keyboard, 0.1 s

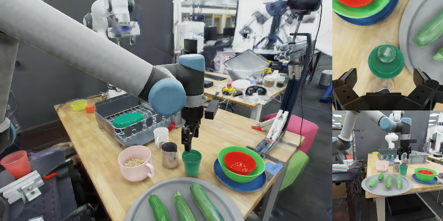R 72 362 489, 1 100 1, -43 1 -90, 85. Camera 506, -3 42 91, 100 6 0

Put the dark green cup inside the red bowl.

> f7
